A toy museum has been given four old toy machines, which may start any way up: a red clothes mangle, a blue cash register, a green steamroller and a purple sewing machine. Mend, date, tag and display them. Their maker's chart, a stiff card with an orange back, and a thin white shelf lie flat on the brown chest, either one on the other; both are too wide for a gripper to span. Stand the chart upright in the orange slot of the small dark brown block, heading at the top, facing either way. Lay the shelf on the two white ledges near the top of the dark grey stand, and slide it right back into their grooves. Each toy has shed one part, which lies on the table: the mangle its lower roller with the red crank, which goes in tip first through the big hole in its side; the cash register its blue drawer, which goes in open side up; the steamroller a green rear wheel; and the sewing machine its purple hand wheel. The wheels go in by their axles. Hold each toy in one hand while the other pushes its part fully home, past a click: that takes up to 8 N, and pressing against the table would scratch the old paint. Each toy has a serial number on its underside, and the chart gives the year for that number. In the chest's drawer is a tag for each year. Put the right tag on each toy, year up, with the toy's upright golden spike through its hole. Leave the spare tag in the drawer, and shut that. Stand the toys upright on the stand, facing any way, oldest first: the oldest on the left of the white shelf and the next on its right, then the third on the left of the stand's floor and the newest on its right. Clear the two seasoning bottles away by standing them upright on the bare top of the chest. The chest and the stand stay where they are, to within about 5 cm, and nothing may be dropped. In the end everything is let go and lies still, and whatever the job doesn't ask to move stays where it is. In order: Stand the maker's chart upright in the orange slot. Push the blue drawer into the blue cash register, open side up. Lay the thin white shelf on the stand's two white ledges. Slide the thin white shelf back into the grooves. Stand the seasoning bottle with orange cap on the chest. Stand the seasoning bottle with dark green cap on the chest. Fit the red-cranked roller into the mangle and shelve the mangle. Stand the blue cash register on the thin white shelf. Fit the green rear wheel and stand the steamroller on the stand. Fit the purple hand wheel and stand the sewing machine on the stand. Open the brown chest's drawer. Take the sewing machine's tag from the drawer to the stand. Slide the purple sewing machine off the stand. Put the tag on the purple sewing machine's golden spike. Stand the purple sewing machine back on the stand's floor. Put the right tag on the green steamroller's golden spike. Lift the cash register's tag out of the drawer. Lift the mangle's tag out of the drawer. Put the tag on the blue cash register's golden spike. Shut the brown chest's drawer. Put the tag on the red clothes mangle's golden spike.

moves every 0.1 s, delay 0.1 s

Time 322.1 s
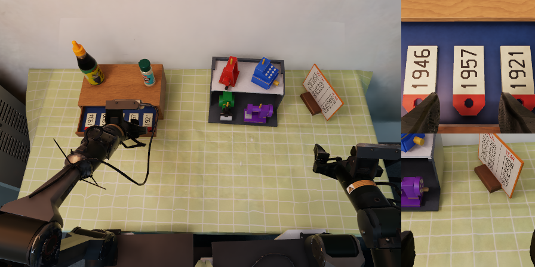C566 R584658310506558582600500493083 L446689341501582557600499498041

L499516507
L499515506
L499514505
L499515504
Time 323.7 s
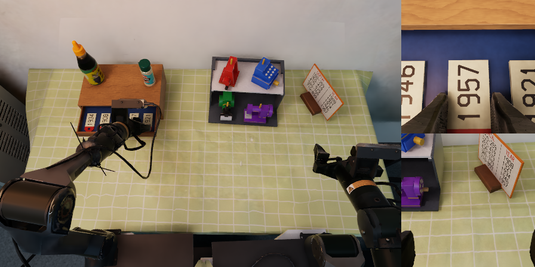C566 R584658310506558582600500493083 L446698348502581559600499498029

L499507493497499500472
L498507494
L498507494
L498507494
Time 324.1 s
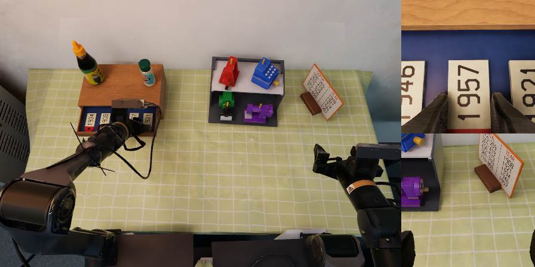C566 R584658310506558582600500493083 L446698348503581559600499497029

L498506494
L498506494
L498507494
L498507494
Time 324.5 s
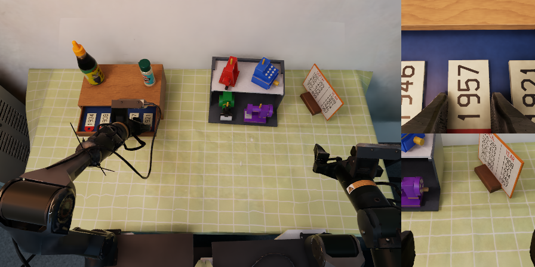C566 R584658310506558582600500493083 L446698348503581559600498497029

L498507494
L497499494
L497492495
L502480495498501502490
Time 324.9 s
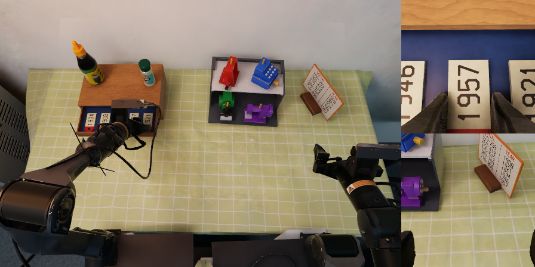C566 R584658310506558582600500493083 L446698348503581559600498497029

L507468498499503502490
L520462501501508502490
L531461504502513501490
L538465502503516500490
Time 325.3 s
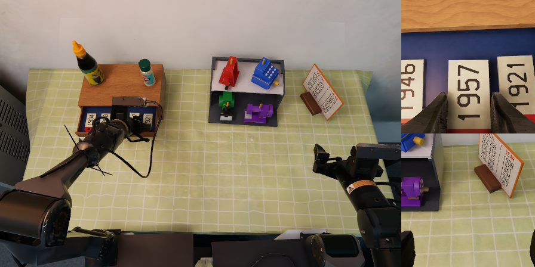C566 R584658310506558582600500493083 L449693346503583555600501493029

L540468500503518500490
L542470498503518500490
L543471497503518499490
L543470495503518498490
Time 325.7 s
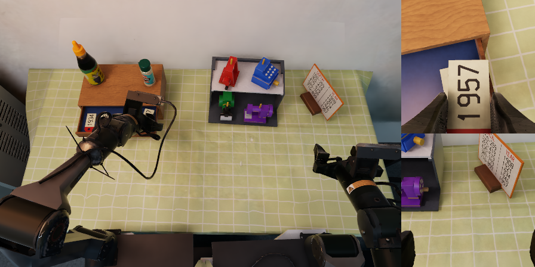C566 R584658310506558582600500493083 L461686345513583554597501474029

L542470494503518497490
L542470492504519497490
L542470492504519497490
L544471494504519497490
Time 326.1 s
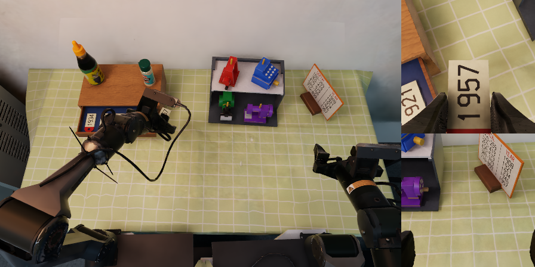C566 R584658310506558582600500493083 L474681342525583550590499456029

L545472496504519497490
L545479503503519497490
L545488508502519499490
L544496513501518500490
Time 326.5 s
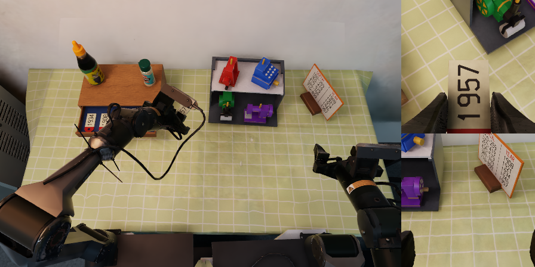C566 R584658310506558582600500493083 L487675342537581546579498438029

L543499514501518500490
L542501515501517499490
L542501514502518499490
L543503513502518498490
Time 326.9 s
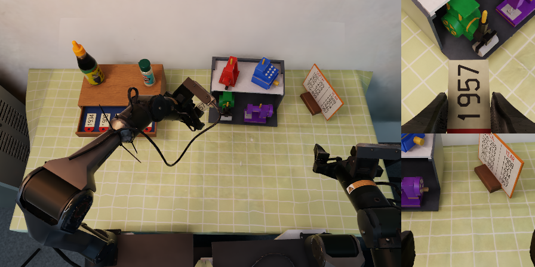C566 R584658310506558581600500493083 L500678347545581538566498425029

L543503511502518498490
L543504510503518498490
L543505508503517497490
L543506507503517497490
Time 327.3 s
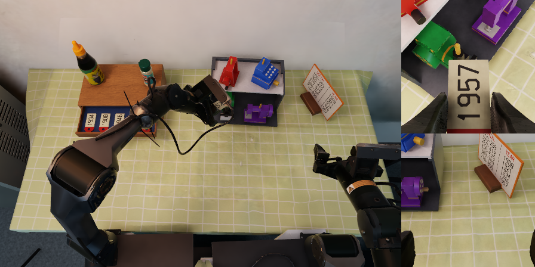C566 R584658310506558581600500493083 L513682351552580529551499414029

L541506506503517496490
L531501503503513497490
L526499501503510497490
L524498500502508497490
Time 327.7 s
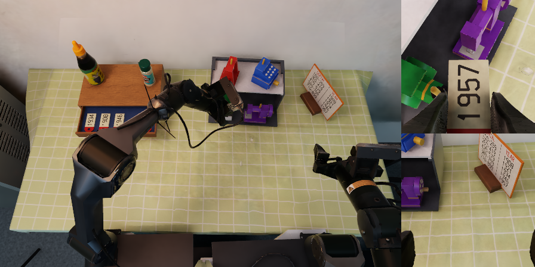C566 R584658310506558581600500493083 L524688354557579523537500407029

L524497501502508497490
L522497500502508497490
L516494499502506497490
L514493499501504497490
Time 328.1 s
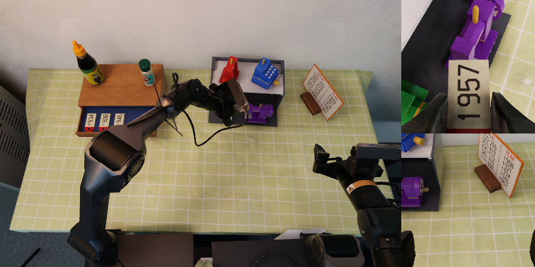C566 R584658310506558581600500493083 L529691354560578520531500405029

L513492499501503498490
L514492500501502498490
L514493499
L513494500
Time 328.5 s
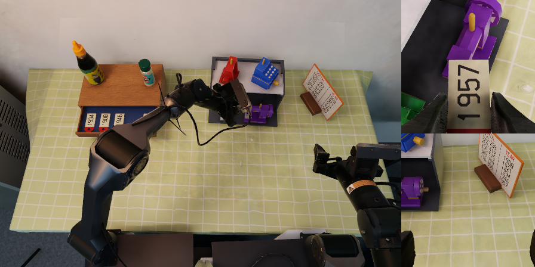C566 R584658310506558581600500493083 L532692355561577519529500404029

L512494500
L509492500
L506490500
L505489500
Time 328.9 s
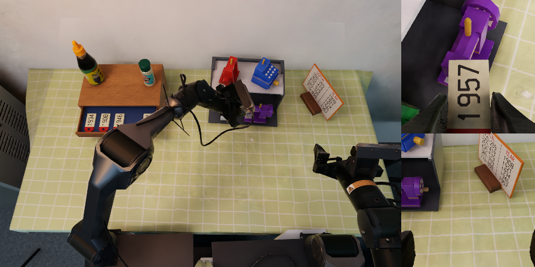C566 R584658310506558581600500493083 L534693355561577518529500404029

L505489500
L504489500
L504489499
L504491499
L503493498
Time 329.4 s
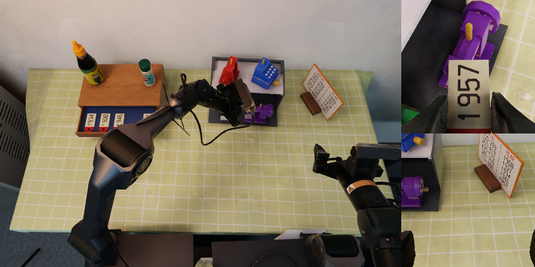C566 R584658310506558581600500493083 L535692355562577519529500404029

L502494499
L500496499
L500496500
L500497500
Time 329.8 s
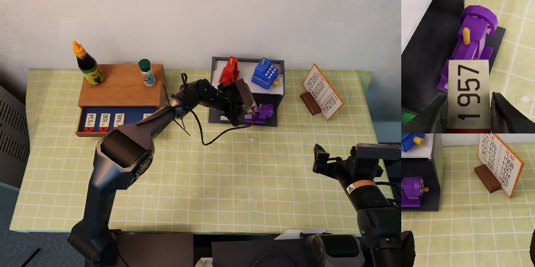C566 R584658310506558581600500493083 L535692355562576518528500404029

L500498500
hold
hold
hold
